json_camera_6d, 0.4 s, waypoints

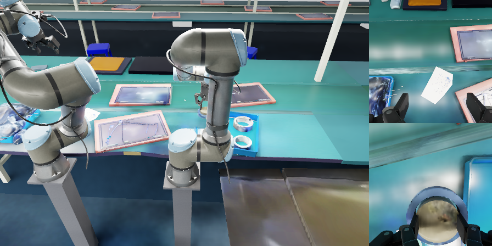R 126 -78 1429, 0 81 59, 97 15 -20, 58. L -665 -344 1220, 2 41 91, 100 3 -4, 87. Camera 881, 0 -81 -59
{"right": {"position": [0.126, -0.078, 1.429], "rotation": [0.245, -0.574, 0.781, 0.970, 0.147, -0.196], "gripper": 0.058}, "left": {"position": [-0.665, -0.344, 1.220], "rotation": [0.043, -0.912, 0.409, 0.999, 0.030, -0.038], "gripper": 0.087}}

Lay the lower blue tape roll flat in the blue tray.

{"right": {"position": [0.236, -0.012, 1.353], "rotation": [0.244, -0.574, 0.782, 0.970, 0.146, -0.196], "gripper": 0.018}, "left": {"position": [-0.665, -0.344, 1.220], "rotation": [0.043, -0.912, 0.409, 0.999, 0.030, -0.038], "gripper": 0.087}}
